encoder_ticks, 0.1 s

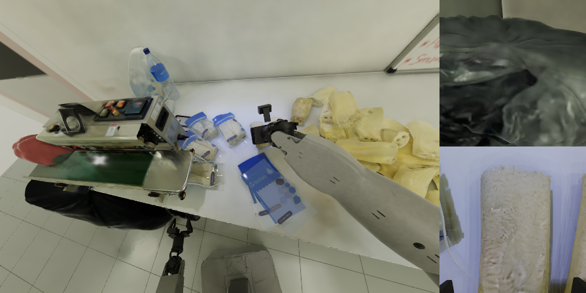R joints -41 -49 45 95 -101 -46 -53, 711 -295 84, 60 -2 -80, -4 -100 0, 69. L joints -22 4 0 -83 2 -7 0, 452 252 -280, 93 0 -37, -1 -100 -4, 89. Torso joints -360. Base. Camera 420 -146 554, 50 9 -86, -15 -97 -19
1582,1489,2557,3127,903,1521,1441,69,1796,2092,2051,1103,2069,1964,2051,89,-360,0,0,2048

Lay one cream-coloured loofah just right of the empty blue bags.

1580,1488,2557,3126,891,1520,1437,70,1796,2092,2051,1103,2069,1964,2051,89,-360,0,0,2048
